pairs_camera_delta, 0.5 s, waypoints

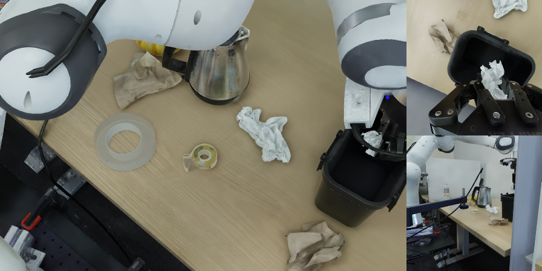R 302 14 852, -1 48 88, 20 -86 47, 37. Camera 965, 0 -48 -88

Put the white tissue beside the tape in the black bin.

position x=+1 y=+17 z=+46 rotation rx=-0.1 ry=+0.6 rz=+0.8 grip=-37
